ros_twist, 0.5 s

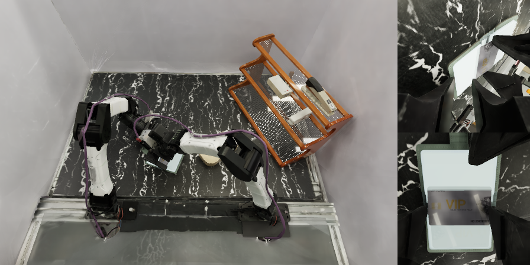R 227 112 26, 19 48 -86, 94 -35 2, 85. L 278 173 22, -30 -68 -67, -22 -63 74, 22. Camera -179 -40 931, 51 0 -86, 1 -100 1

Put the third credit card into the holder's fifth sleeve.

right_twist: {linear: {x: 0.000, y: 0.001, z: -0.003}, angular: {x: 0.00, y: 0.00, z: 0.00}}
right_gripper: {position: 0.081}
left_twist: {linear: {x: 0.001, y: 0.002, z: -0.003}, angular: {x: 0.01, y: -0.01, z: -0.01}}
left_gripper: {position: 0.022}
